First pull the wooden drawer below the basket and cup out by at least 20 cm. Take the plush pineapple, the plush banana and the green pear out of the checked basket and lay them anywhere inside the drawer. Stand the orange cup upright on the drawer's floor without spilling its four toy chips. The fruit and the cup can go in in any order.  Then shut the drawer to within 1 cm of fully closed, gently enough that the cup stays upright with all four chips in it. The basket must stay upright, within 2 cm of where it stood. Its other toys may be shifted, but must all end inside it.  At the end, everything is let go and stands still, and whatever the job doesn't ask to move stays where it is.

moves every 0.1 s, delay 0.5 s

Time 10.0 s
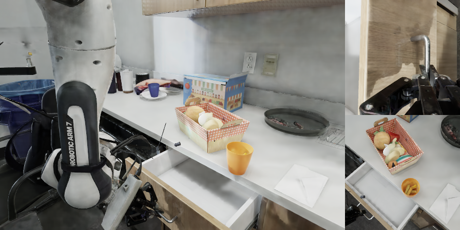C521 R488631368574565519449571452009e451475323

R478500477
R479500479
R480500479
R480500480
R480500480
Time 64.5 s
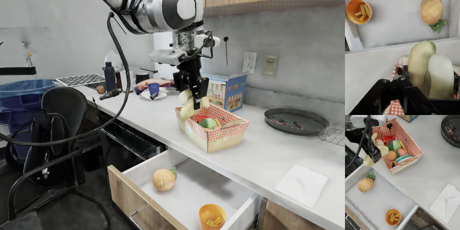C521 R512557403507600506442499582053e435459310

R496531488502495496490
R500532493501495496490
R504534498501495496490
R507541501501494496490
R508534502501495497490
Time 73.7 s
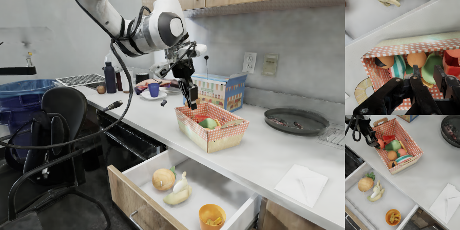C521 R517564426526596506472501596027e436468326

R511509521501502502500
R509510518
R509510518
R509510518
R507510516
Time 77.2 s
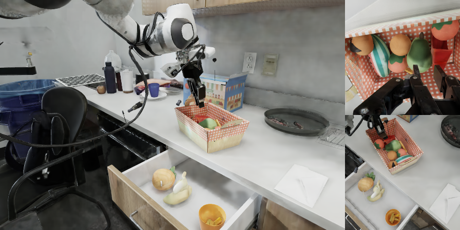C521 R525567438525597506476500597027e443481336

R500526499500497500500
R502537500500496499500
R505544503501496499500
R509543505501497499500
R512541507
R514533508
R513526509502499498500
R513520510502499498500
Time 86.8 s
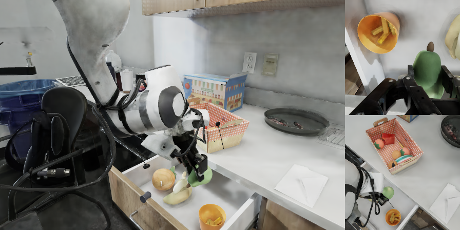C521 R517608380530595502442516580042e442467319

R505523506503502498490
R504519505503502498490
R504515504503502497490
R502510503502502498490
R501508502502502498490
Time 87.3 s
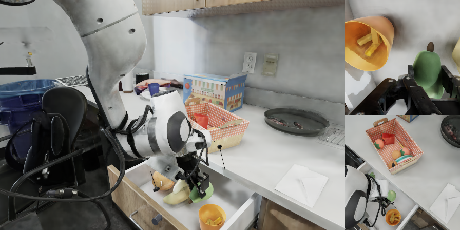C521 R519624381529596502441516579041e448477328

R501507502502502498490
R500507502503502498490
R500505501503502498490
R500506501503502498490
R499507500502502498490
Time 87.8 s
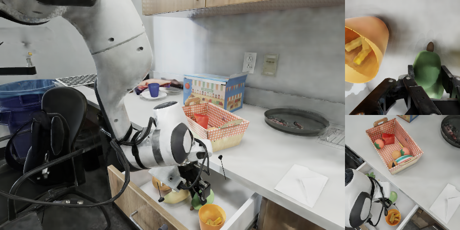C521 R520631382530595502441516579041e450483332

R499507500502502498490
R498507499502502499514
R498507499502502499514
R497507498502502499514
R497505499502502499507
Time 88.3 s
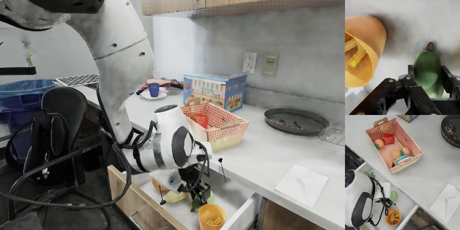C521 R521633383530595503441516579041e451485333

R498502500503502499500
hold
R499497499
R499497498
R498497498
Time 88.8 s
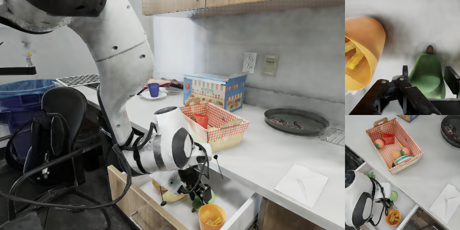C521 R520635383530595502442517579055e451486334

R497498497
R497498497
R497498498
R498497498
R499497499
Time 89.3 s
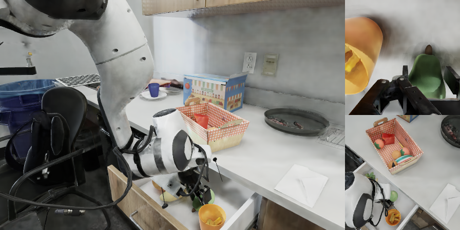C521 R521636383532595504443515581055e450487335

R499497499
R499497500
R500498500
hold
hold
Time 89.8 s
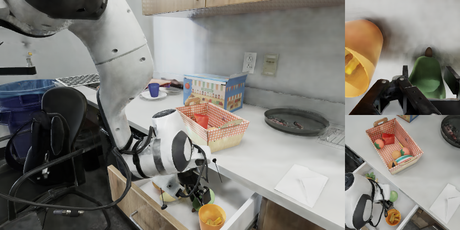C521 R520636383531595504443515581055e450487335

hold
hold
R496488499
R491476498
R488460496
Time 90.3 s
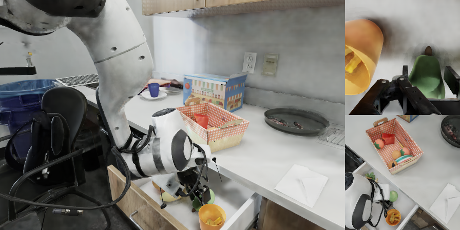C521 R520635383531595505443515581055e450485334

R485449493499499501500
R483436486500498502500
R482428480500496503500
R472428471501495504460
R464431464502494504460
R456451461502495504460
R451469462502496504469
R450484465502496504480
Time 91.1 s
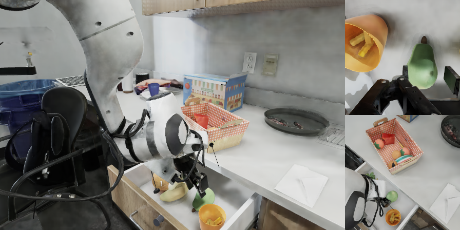C521 R517621383532595506443514581055e445475327

R463492476501496503490
R466494479502496502500
R467495480503496502500
R464495479504496502500
R472495483503497501500
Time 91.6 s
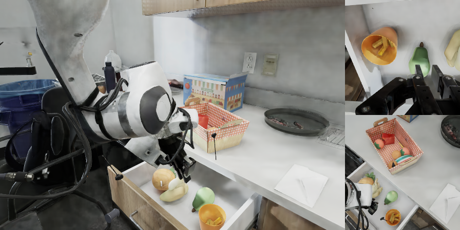C521 R505602372528595510439510578015e436459309

R472494481503497500500
R471493480504498500500
R467494478505499501500
R474493483504500501500
R475501484504500501500
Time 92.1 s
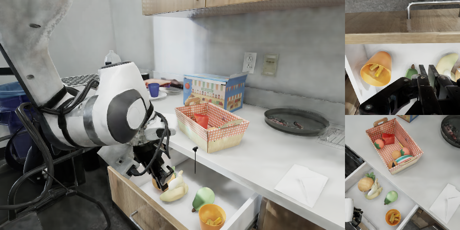C521 R490602363523596512435506576010e429454301

R477509485504500500500
R475517483504500501500
R483521488503501501500
R493528491503502502500e535515530
R502535497502503502500e545521538
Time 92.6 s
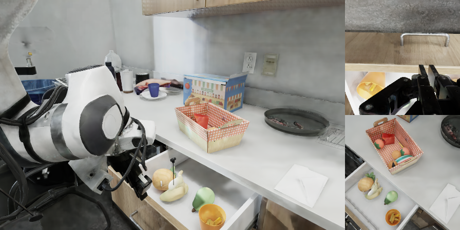C521 R477602356521597515432504573010e425452294

R509535503502503502500e547522537
R510545507502502502500e558529537
R511541511502502503500e553527530
R511547514502503503500
R510551516502503503500
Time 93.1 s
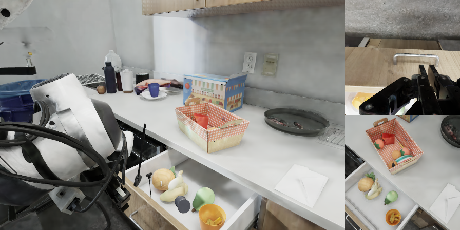C521 R466605349521596518430503571010e427452293

R508555515502503502500
R510551518502502502500
R513546522502502503500
R518532527503502503500
R522521530503502502500
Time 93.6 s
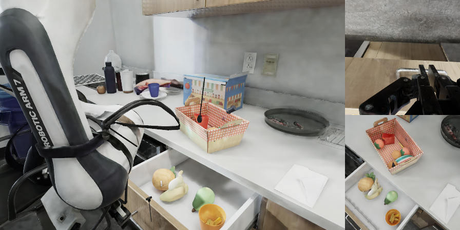C521 R466617346522596517430503571010e439458301

R527513532503502501500
R529508533503502500500
R533507537504501499500
R538506542504500498500e519520507
R541505544505500497500
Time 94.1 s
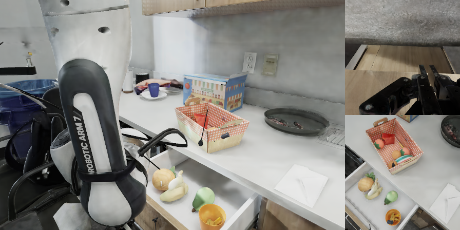C521 R469631349521596517430502572010e453467307

R546504549505500496500
R548504551506500496500
R545504548506500496500
R546504549506500496500
R547504549506500496500
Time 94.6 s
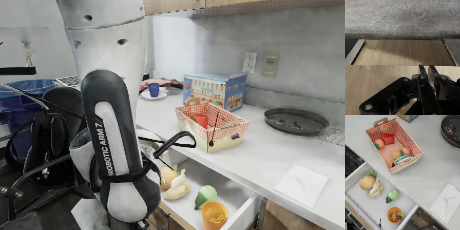C521 R476633356522596519431501573010e457471309

R544504546505500496500
R545504548506500496500
R546504549506500496500e521527506
R544504546505500496500
R545504548506500496500
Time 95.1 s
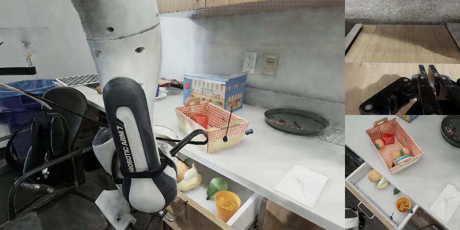C521 R488633368527593524432501573010e461476311

R547504549506499495500
R543504546506500496500
R540504543505500496500
R538505541505500497500
R533505537503500498500
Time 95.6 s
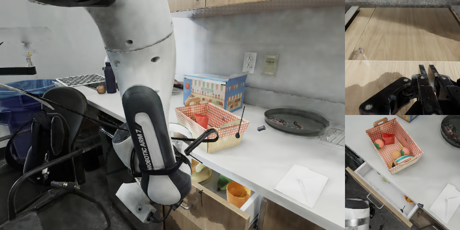C521 R500633379532591528432501573010e464481313

R530504533
R527504530e509523510
R524504528e508521509
R520504524
R518504522
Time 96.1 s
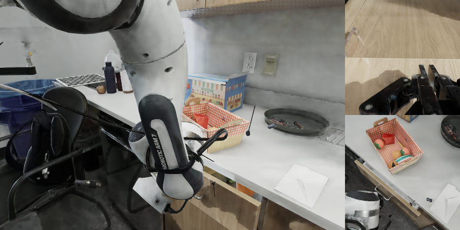C521 R511633389536588532432501573010e468487315

R517503520
R517503520
R515503519
R516503519
R516502520
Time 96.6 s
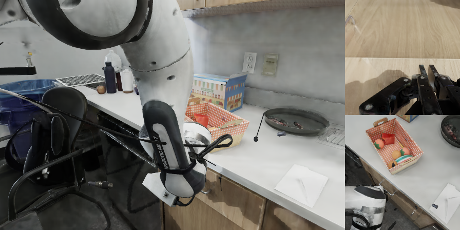C521 R517633395537587532432502573010e469490318

R515502518
R513502517
R512502515
R512501515
R512500514
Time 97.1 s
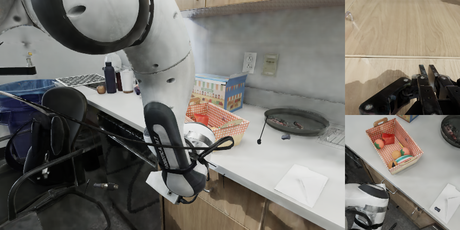C521 R519634397537587532432501573010e469492319

R511498513
R511495511
R510493510502500498500
R510491509502500498500
R510490508502500497500
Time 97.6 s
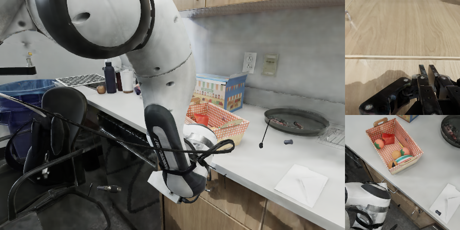C521 R520635398535588532432501573010e469494321

R510490508502500497500
R510489508502500497500
R501491499502500497500
R492492491502500497500
R481488481502501498540
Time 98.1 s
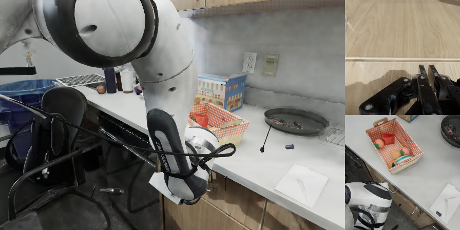C521 R520637399534588533431500573010e470496321

R471484471502502499540
R466483464500503499540
R460469456499503500540
R457456452499503499540
R456446450499503499540
R465455456498503498536
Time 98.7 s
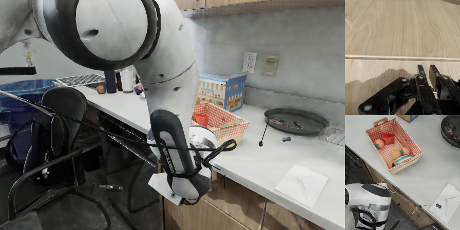C521 R519636399535587535429500571019e471495319

R465456455498503498526
R468465459498503498516e468454473
R468470462498503499506
R475480466498503499500
R481489470498503499500
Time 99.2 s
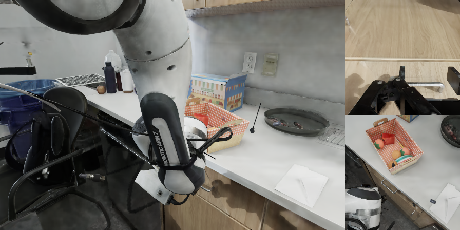C521 R510626392534587537429498571068e468484312

R484495475498503500500
R485499478498503500500
R486500480499503500500
R486500480499503500500
R487500481499503500500
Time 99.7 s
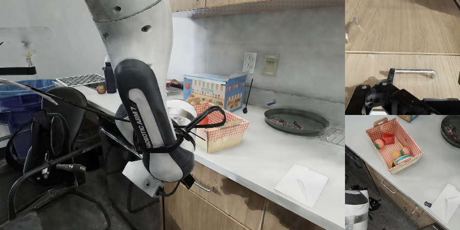C521 R504615386535586536429499571089e460473306

R488501484
R490502489
R492502494
R496502499
R499502501
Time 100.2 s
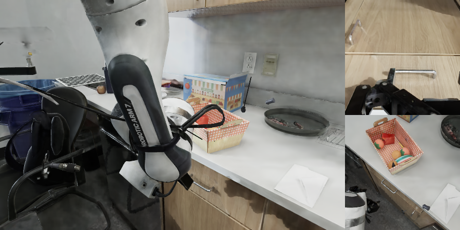C521 R503614384536586536431499572088e459471305

R501501502
R501501502
R501501502
R501501502
R501501502
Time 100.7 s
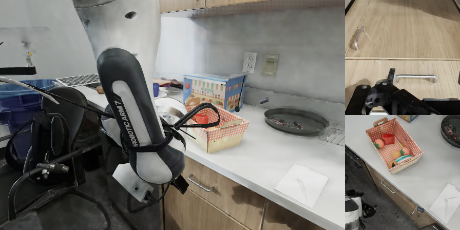C521 R500614380537586534432500573088e457469303

R501501502
R501501502
R501501502
R501501502
R501502502
R500502502
R500502501
R499503501
R499503501
R499502501
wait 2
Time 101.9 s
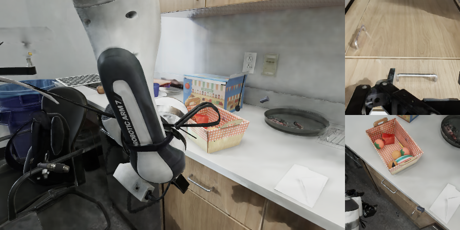C521 R500613380537586534432500573088e457469303

hold
hold
hold
hold
hold
hold
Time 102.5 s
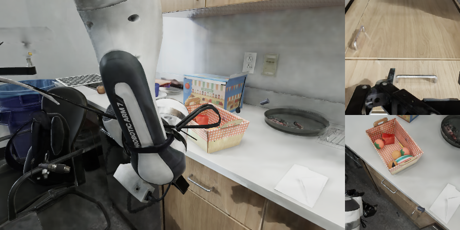C521 R500614381537586534432500573088e458469303

hold
hold
hold
hold
hold
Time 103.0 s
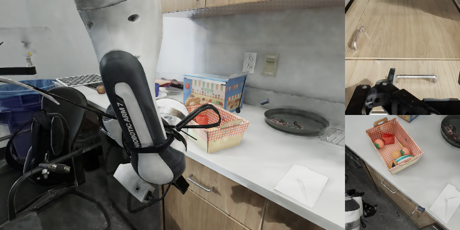C521 R500614381537586534432500573088e458469303

hold
hold
hold
hold
hold
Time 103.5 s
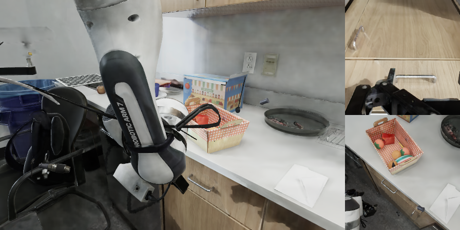C521 R500614381536587535432500573088e457469304

done
